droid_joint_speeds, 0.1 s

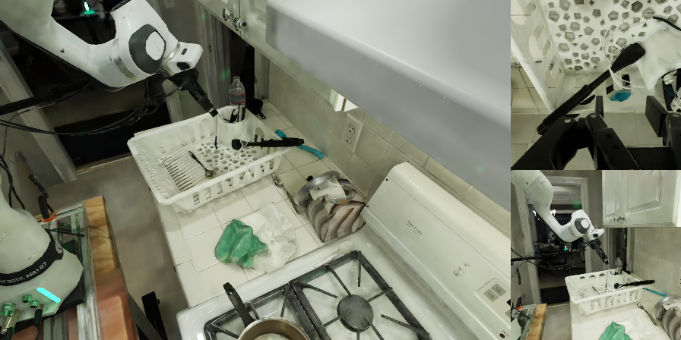R joints 4 -6 19 -141 -33 158 55, 526 208 243, 47 -4 -88, 5 100 -2, 42. Camera 291 -523 712, 34 64 -69, 88 -47 0

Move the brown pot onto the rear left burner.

[0.02, -0.21, -0.12, -0.27, 0.26, 0.01, -0.22, 0.50]
